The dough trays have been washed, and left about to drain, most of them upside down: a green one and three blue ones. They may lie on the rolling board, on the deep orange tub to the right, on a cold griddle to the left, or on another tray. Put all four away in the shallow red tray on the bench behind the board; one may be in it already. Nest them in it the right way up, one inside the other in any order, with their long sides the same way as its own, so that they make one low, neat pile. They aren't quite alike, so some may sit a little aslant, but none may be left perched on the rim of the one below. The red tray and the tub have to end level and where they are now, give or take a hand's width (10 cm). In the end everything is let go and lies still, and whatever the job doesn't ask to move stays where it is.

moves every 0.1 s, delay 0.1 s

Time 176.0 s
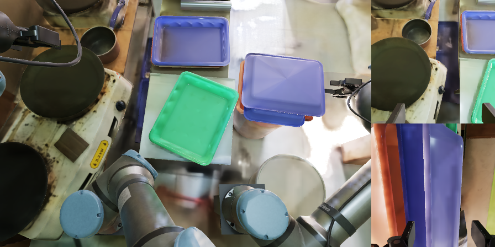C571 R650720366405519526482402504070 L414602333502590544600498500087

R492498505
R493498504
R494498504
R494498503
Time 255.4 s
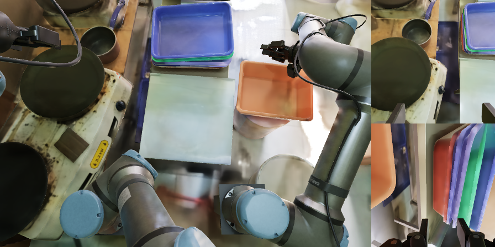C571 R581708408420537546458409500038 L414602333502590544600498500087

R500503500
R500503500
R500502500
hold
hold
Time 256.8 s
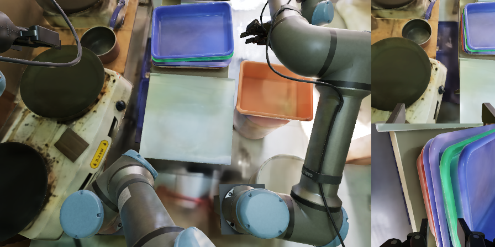C571 R556695413436573524429432518038 L414602333502590544600498500087

R463451484490493476500
R471454484493493479500
R480461486495495484500
R489474491498496490500
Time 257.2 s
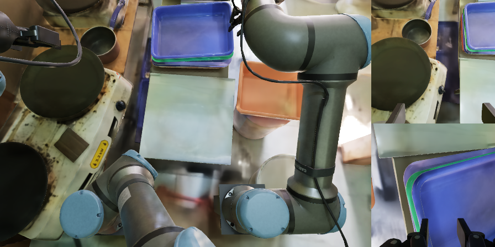C571 R543679408459591508411458517038 L414602333502590544600498500087

R495487496499498495500
R498495499
R499497500
hold
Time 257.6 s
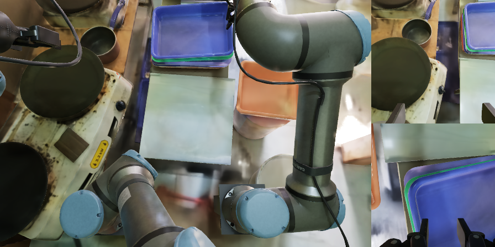C571 R541674406465594506408465516038 L414602333502590544600498500087

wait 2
R491516501
R472552500
R456585494
R459580490
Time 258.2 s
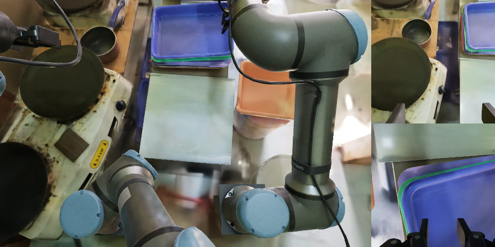C571 R535685406465593506408464515038 L414602333502590544600498500087

R479542493
R495512498
hold
hold
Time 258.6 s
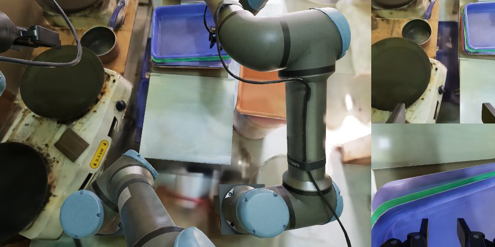C571 R527700404465593506408465515038 L414602333502590544600498500087

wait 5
R500500497
R500501495
R499500495
R499498496
R499498496
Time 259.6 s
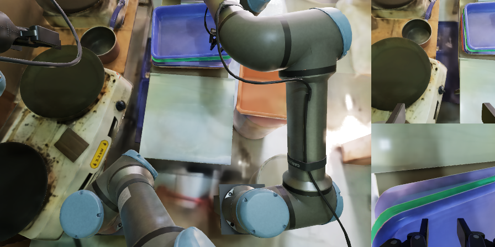C571 R528701402465594505408465516038 L414602333502590544600498500087

R499498496
R499498497
R499498497
R499498498
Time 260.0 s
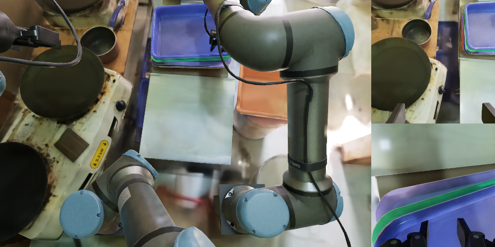C571 R528701401465594505408465516038 L414602333502590544600498500087

R499498498
R499498497
R499498497
R499498497
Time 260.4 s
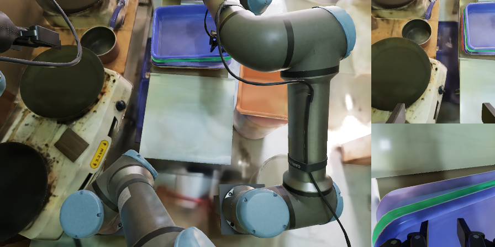C571 R528701400465594505408465516038 L414602333502590544600498500087

R499499498
R499499497
R499499497
R499498497
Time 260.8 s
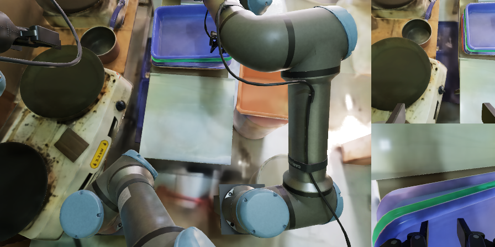C571 R528701399465594506408465516038 L414602333502590544600498500087

R499498497
R499498498
R499499499
hold
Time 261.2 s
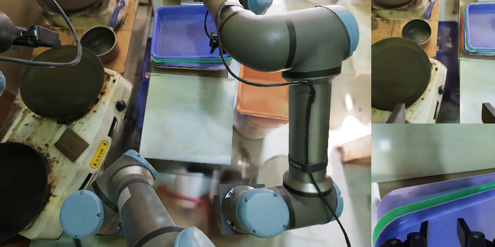C571 R528701398465594505408465516038 L414602333502590544600498500087

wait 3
R503490504
R514469511
R529440518
R541420518
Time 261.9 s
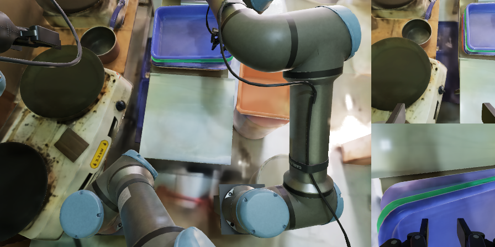C571 R530694400465594506408465516038 L414602333502590544600498500087

R545413513
R541422505
R529447500
R513477499
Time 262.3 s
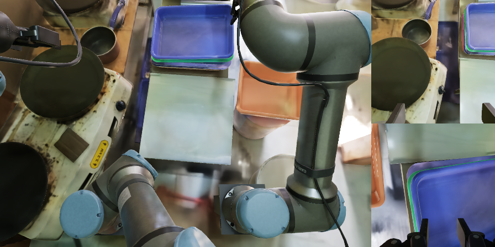C571 R545664405465594506408465515038 L414602333502590544600498500087

R504496500
R501502500
R500502500
R500502500
R500502500
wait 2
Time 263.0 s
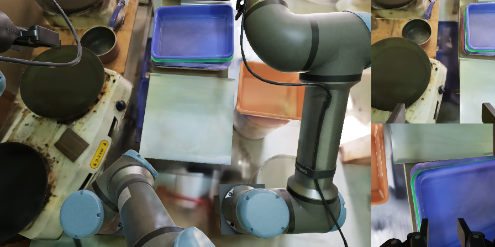C571 R547660404465594506408465515038 L414602333502590544600498500087

hold
hold
hold
hold
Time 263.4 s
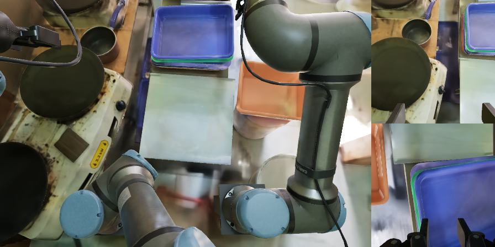C571 R547661404465594506408465516038 L414602333502590544600498500087

hold
hold
hold
hold
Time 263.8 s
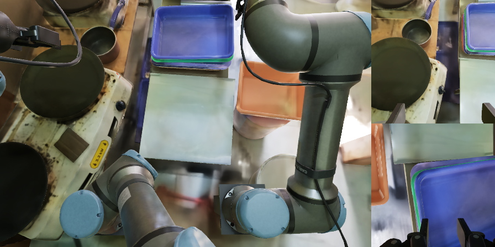C571 R547661404465594506408465516038 L414602333502590544600498500087

hold
hold
hold
hold
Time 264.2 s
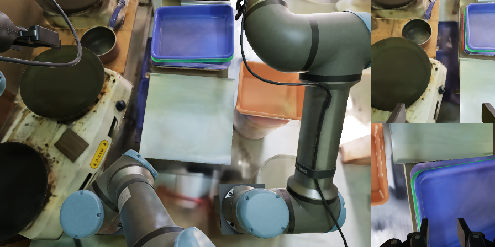C571 R547661404465594506408465516038 L414602333502590544600498500087

done
